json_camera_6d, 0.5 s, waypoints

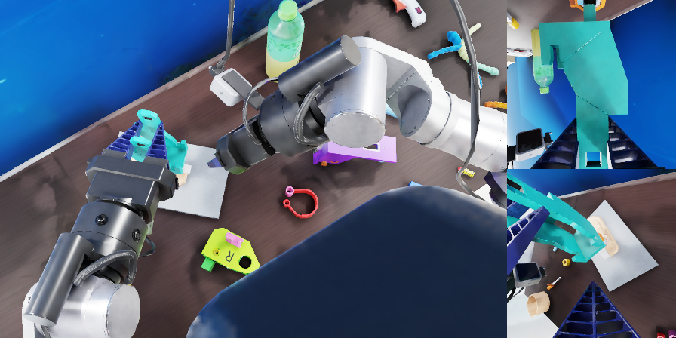R -65 -10 762, -70 24 68, 54 -44 71, 0. L -152 -62 719, 17 -78 61, -98 -17 5, 28. Camera 878, 0 -29 -96
{"right": {"position": [-0.065, -0.010, 0.762], "rotation": [-0.472, -0.863, -0.180, 0.541, -0.445, 0.714], "gripper": 0.000}, "left": {"position": [-0.152, -0.062, 0.719], "rotation": [-0.061, 0.605, 0.794, -0.984, -0.171, 0.054], "gripper": 0.028}}

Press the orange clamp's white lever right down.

{"right": {"position": [-0.080, -0.003, 0.809], "rotation": [-0.519, -0.534, -0.667, 0.287, -0.844, 0.453], "gripper": 0.000}, "left": {"position": [-0.152, -0.062, 0.719], "rotation": [-0.060, 0.605, 0.794, -0.984, -0.170, 0.055], "gripper": 0.000}}
